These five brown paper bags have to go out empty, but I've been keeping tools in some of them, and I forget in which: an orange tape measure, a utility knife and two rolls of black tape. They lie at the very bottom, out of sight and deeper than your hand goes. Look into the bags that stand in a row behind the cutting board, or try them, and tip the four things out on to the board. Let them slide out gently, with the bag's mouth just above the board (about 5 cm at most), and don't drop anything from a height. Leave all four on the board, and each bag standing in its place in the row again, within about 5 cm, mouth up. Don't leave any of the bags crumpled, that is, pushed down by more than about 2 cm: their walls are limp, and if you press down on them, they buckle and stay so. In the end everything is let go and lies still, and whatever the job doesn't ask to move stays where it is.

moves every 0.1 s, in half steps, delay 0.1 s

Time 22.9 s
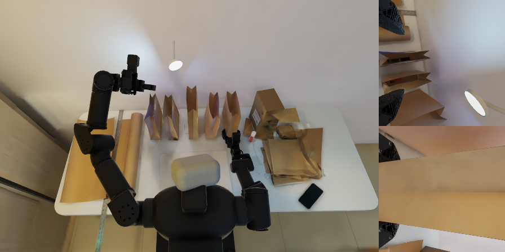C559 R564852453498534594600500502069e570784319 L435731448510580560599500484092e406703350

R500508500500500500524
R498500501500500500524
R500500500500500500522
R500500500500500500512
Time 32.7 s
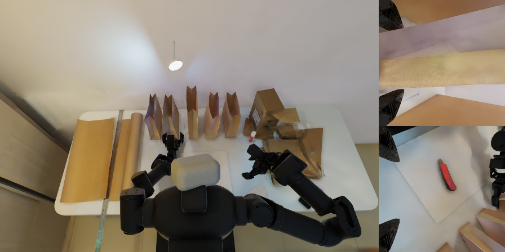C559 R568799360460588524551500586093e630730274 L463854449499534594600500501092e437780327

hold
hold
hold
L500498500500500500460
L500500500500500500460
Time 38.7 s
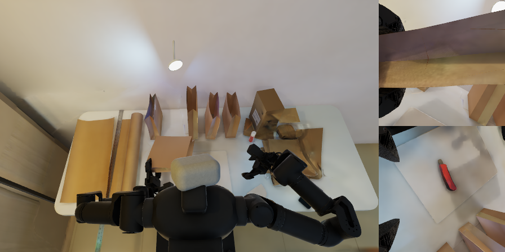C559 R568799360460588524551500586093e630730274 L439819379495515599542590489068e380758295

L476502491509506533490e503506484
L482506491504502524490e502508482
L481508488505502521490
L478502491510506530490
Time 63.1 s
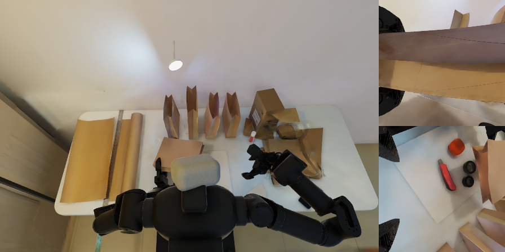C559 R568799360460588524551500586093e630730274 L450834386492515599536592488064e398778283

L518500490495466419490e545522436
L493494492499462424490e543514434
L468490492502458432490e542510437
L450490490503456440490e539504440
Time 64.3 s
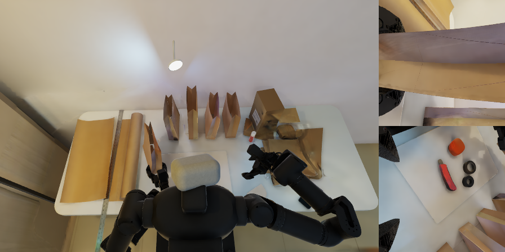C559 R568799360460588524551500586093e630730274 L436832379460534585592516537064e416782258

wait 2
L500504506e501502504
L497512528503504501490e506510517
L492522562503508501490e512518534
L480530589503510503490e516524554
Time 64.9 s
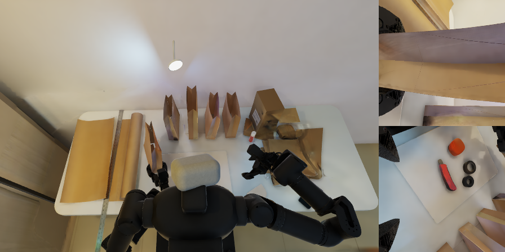C559 R568799360460588524551500586093e630730274 L437834383462534586593516534064e417783260

L473534613506510504490e520528569
L468538627505512502490e525528584
L465536637504514501490e526526595
L462532640504514499490e526520601
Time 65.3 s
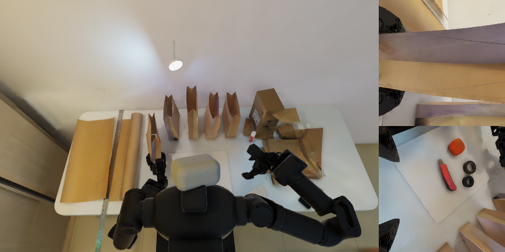C559 R568799360460588524551500586093e630730274 L433842406471531591596516525064e421788274

L467530636501514496490e528512607
L474524627499512492490e528504607
L483516616499512490490e527496603
L495510601498514488490e524490595
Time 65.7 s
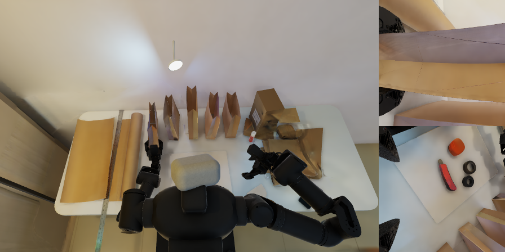C559 R568799360460588524551500586093e630730274 L429848432484532593599511513064e426790294

L504504585499512485490e522486583
L508500567500510487490e520484569
L511500549499508490490e514486552
L506498530500504494490e509490533
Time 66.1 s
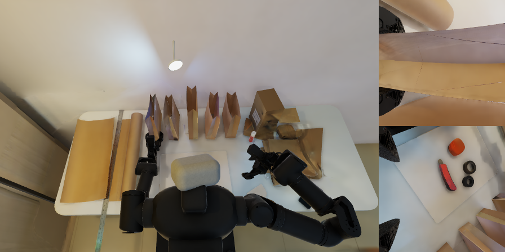C559 R568799360460588524551500586093e630730274 L431849447496534594600502503064e430788309

L500498513e505496513
L499500503
hold
hold
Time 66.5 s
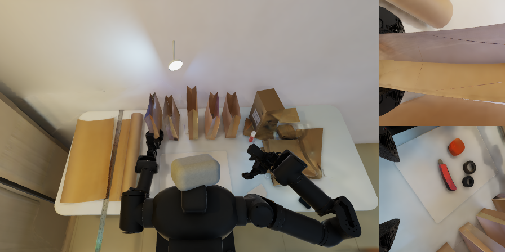C559 R568799360460588524551500586093e630730274 L431849450498534594600500502064e431787313

hold
L501510502
L501522502
L502532499
L502524499
L503510501498502501528e491494511
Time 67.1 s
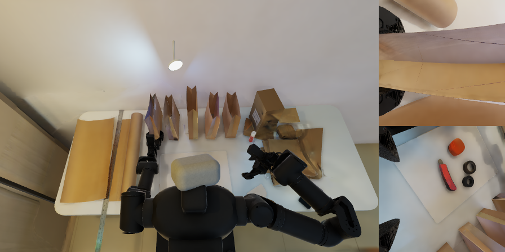C559 R568799360460588524551500586093e630730274 L431853450498533594600500503064e433786316

L501502502500502500528e487496506
L500502500501502502526
L500502500498500501513
hold
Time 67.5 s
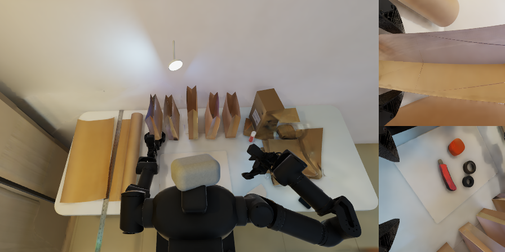C559 R568799360460588524551500586093e630730274 L431854450498534594600500502090e432785317

hold
L499504498
L499504498
L502476457
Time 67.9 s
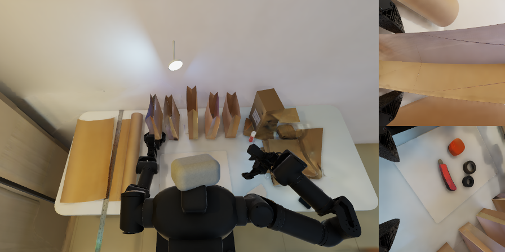C559 R568799360460588524551500586093e630730274 L431854450498534594600500502092e431786315

L503450416
L505434391e429520351
L505432391
L508432396
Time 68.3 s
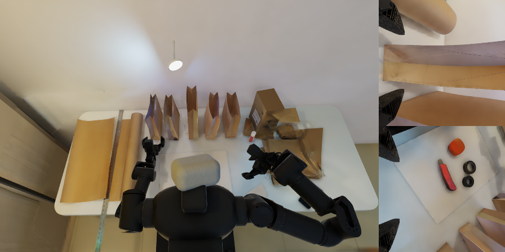C559 R568799360460588524551500586093e630730274 L431845434497535594600500503092e422789295

L506434396
L502436396
L502436396
L502462438
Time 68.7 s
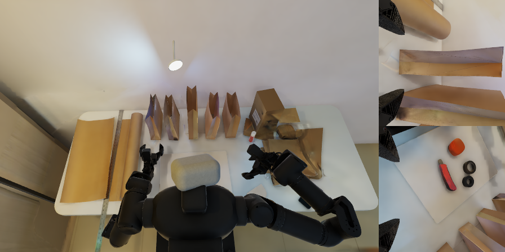C559 R568799360460588524551500586093e630730274 L432832414498534594600500502092e413785274

L500486481
L497496499
hold
hold
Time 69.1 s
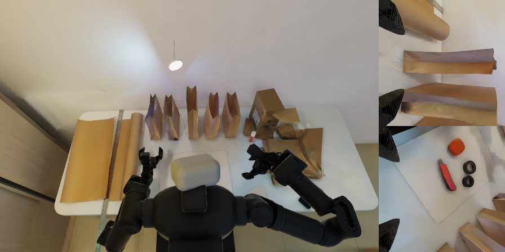C559 R568799360460588524551500586093e630730274 L432829408498534594600500502092e410783267

hold
hold
hold
hold
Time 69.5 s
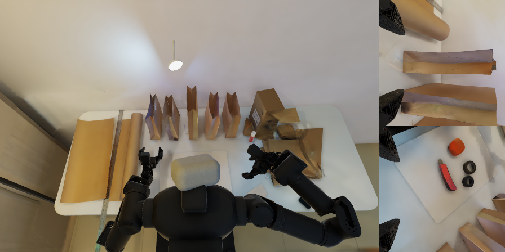C559 R568799360460588524551500586093e630730274 L432829408498534594600500502092e410783267

hold
hold
hold
hold
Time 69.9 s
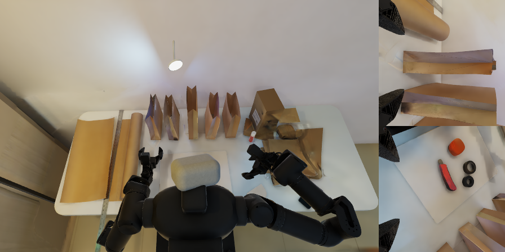C559 R568799360460588524551500586093e630730274 L432829408498534594600500502092e410783267

hold
hold
hold
hold
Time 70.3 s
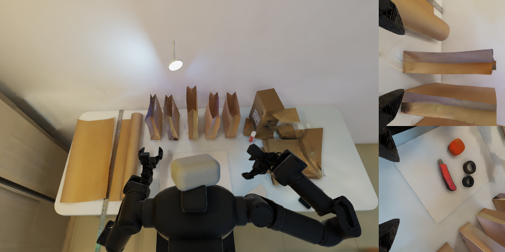C559 R568799360460588524551500586093e630730274 L432829408498534594600500502092e410783267

done
